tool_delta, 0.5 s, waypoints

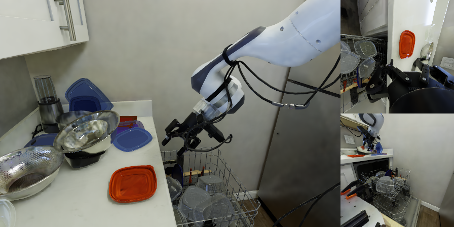R 6 414 596, -66 72 -23, -69 -70 -19, 79. Camera 515, 0 40 91, 100 -1 0

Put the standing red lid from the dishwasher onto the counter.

R513496496499501500508
